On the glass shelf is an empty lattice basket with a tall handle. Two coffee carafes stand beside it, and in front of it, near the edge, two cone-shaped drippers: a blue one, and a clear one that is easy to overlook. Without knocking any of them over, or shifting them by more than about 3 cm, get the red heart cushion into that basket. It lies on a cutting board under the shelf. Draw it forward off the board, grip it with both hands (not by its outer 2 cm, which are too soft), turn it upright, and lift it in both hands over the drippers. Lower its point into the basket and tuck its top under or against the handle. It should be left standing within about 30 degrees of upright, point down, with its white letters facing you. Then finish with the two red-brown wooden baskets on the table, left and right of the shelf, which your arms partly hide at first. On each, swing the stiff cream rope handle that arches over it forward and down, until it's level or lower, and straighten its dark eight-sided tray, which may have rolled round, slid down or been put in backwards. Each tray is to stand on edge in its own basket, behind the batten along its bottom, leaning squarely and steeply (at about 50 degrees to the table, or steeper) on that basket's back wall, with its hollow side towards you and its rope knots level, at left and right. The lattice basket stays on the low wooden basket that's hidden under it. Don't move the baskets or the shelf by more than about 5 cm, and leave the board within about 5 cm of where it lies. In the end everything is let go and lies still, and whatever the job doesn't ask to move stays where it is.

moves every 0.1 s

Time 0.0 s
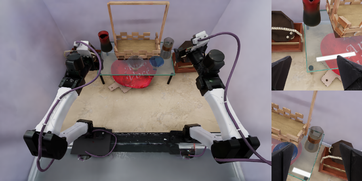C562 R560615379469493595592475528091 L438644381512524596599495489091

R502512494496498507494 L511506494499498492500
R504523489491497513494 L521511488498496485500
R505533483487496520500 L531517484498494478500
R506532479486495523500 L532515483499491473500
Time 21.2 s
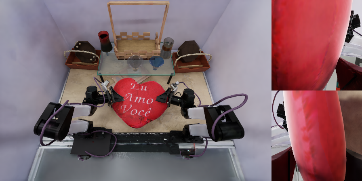C562 R529687334411518542525596511072 L479689334591523534529405489080

R491473479522498492490 L495467481522503503490
R496478485520500492490 L500471485520502503490
R498482487517501492490 L502475488518502504490
R499480492518501491490 L503472492519501504490
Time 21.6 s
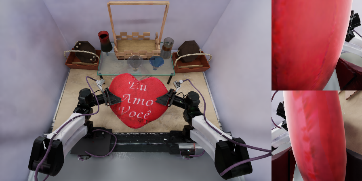C562 R527674329411508545527589536072 L478676330591512539527411464080

R499475496521502491490 L504467496522500504490
R499468503523502491490 L504461501524499504490
R499465507524503491490 L504460505524498504490
R499459515524503491490 L504454512525498503490
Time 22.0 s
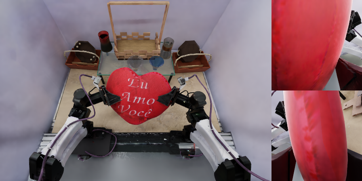C562 R528658328411499546529576558072 L478661329591501541527423443080

R499455521524503492490 L504447517527498503490
R499450529523502494490 L503443524526497503490
R499447535522501495490 L503441530525496502490
R499446540521500495490 L503441534524496502490
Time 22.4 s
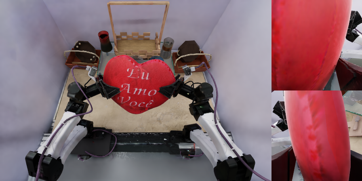C562 R528640335411491545531560574073 L479643336590491543528436428080

R498445542521500496490 L503440536524496502490
R498443543521501496490 L503439537524496502490
R498442543521501497490 L503438537525496501490
R498442544521500497490 L503441539524496501490
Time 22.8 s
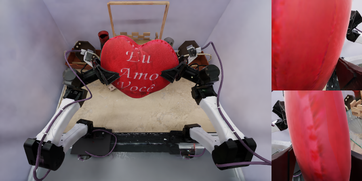C562 R528620348410485540530546584073 L479624348589482543530450419080

R497442545522500497490 L502442541524495501490
R497446549521500498490 L503444545523496501490
R497448552521501498490 L503446547523496502490
R497459550519502499490 L503456546522496502490
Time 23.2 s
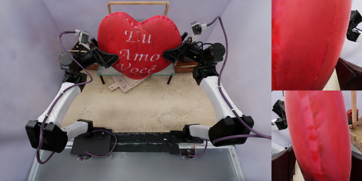C562 R528604361409480535528531591073 L479609360587475542531463412080

R497468547516502499490 L503466544519497501490
R497476545515502500490 L503474541517497501490
R497483534511502500490 L503481530514497501490
R497487536511503500490 L503485532513497501490
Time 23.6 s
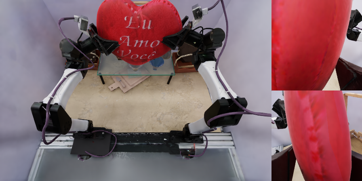C562 R528595374408476531527518595073 L478600373587469539533475409080

R497489538510503501490 L503487535513498501490
R497487546512503501490 L503485544514498501490
R497494539508503502490 L503491536511498501490
R497498540507503502490 L503495536509498501490
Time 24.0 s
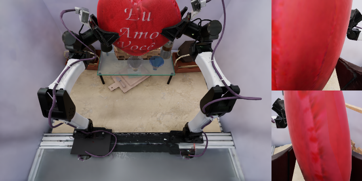C562 R527592385408474528526509596073 L478597384587466536533484407080

R498496539508503502490 L503494536510498501490
R498491543510503502490 L503490541512498500490
R498495538507503502490 L504494535510498500490
R498505533504503502490 L503503530506498500490
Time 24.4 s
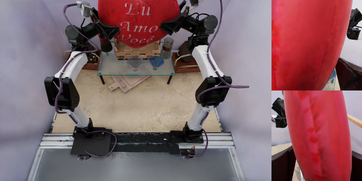C562 R527592397407472525526501596073 L478597396587464534533492406080

R498508527502503502490 L503506523504498500490
R498507523502503503490 L503505520504498500490
R498507521501503503490 L503506518504498500490
R498506519501503503490 L504505516503498499490
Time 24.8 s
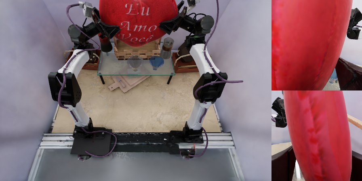C562 R527595402407471525526499597073 L478600402587464533533494406080

R498504518500503503490 L504504514503498499490
R498503516500503503490 L504502513503498499490
R498502516500503503490 L504502512502498499490
R499503516500503503490 L504502512
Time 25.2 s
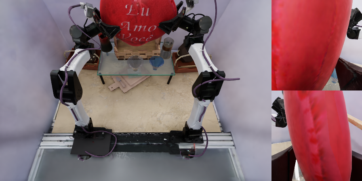C562 R527597405407471524526498597073 L478601404587463533533495406080

R498503516499503503490 L504502512
R498502513499503503490 L504501510
R499501511498503503490 L504500508
R499499509499503503490 L504499506
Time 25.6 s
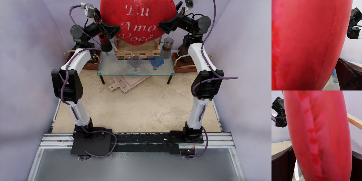C562 R527598406407471524526497597073 L478602406587463533534496406080

R498498508499503503490 L504498505
R498499509499503503490 L504498505
R498499509498503503490 L504498506
R499499509498503503490 L504499505
R499500508498503503490 L504499505
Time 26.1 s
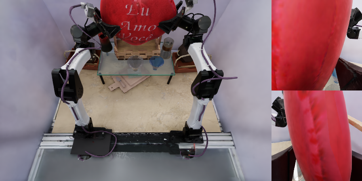C562 R527597407407471524526497597073 L478602406587463532533497406080

R499500507498503503490 L503499504
R499499507498503503490 L503499503
R499499506498503503490 L503499503
R499499506498503503490 L503499503
R499499506498503503490 L503498503
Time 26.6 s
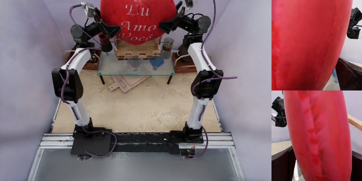C562 R527598407407471524526497597073 L478602406587463533534496406080

R499499506498503503490 L503498503
R499499506499503503490 L503498503
R499499506499503503490 L503498503
R499498505499503503490 L503498502
R499499506499503503490 L503498502
R499499506499503503490 L503498502
R499508512496502502490 L503507510497499500490
R499518519492500500490 L503516518492500500490
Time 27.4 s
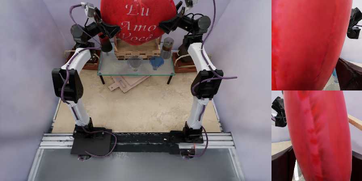C562 R527598408407471524526498597073 L478603407587464533534496406080

R500526527489500500490 L503525526489500500490
R499533532487500501490 L503531530487500500490
R499537526489500501490 L503536524489500500490
R499538519493500501490 L502537517493500500490
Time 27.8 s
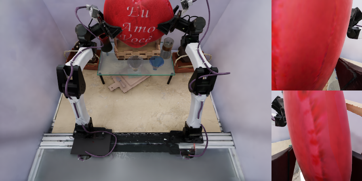C562 R528609417407474527526508596073 L479613416588468536534486407080

R498536510 L501535509
R498536505500499501490 L501536504500499499490
R497537504 L501538503
R497538505500499501490 L501539503499499499490
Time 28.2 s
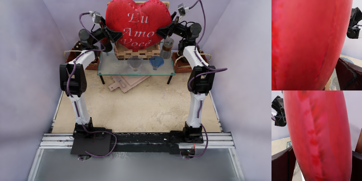C562 R528618419407474527526509596073 L479622418588469537534485407080

R498536504498500501490 L501537503497500499490
R498534503496500500490 L501534502496500499490
R498525501496500500514 L501525500496500499514
R498517499497500500509 L501518498497500499509
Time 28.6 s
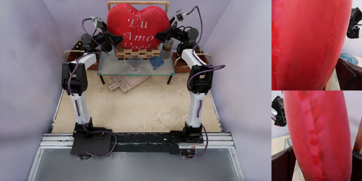C562 R528625420408474528526510596078 L479628418588469537534485407084

R509512497497504499508 L489513496496496500509
R522510494495507497500 L473513496494492502500
R533505491495510495500 L457512495492489503500
R540496488495511493500 L450500491494487504500
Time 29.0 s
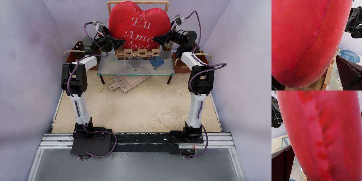C562 R530631420409477536533515593082 L477634418586472542538482409088

R540486489497515492500 L452489492495483506500
R537481491498518491500 L459488494494480507500
R529482492497519490500 L467494498491478507500
R524485494496519490500 L469503503489476507500
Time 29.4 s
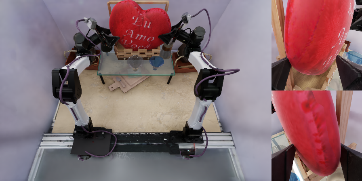C562 R540627421417484554552513584082 L468626416579476556555487417088

R518492501494519490500 L473512514486475507500
R514497508492519491500 L477518522484474507500
R508499505493513494500 L483519518486481505500
R504493499496506497500 L486511510490488503500
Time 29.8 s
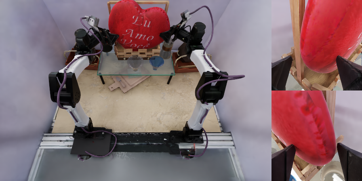C562 R542629425426495567566513574082 L465630422567488573571483432088

R519487489498507498500 L473501496494490502500
R535482480498508498500 L460495486495490501500
R542478475499509498500 L455491480495490501500
R549476470499510498500 L449490475495489501500
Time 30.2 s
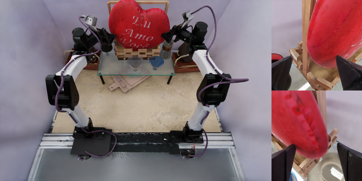C562 R549629423433501574574514566082 L459628420561492579577484439088

R549476467499509498500 L448494474494489501500
R541480465498507498500 L453502475493490501500
R538486464496507497500 L452509476490490502500
R539491463495507497500 L450513476488490503500
